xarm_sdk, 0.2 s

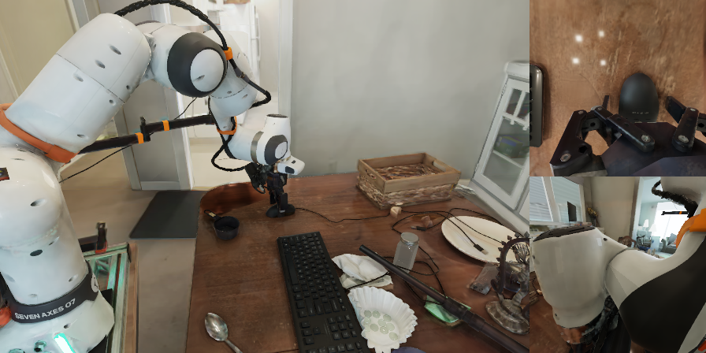R 557 338 14, -1 -1 -100, 5 100 -1, 85. Camera 232 -491 617, 29 84 -46, 94 -33 -2
arm.set_servo_cartesian([556.7, 338.3, 14.4, -179.5, -0.5, 177.3])
arm.set_gripper_position(847)

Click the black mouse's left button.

arm.set_servo_cartesian([558.8, 339.2, 19.2, -180.2, -0.1, 177.8])
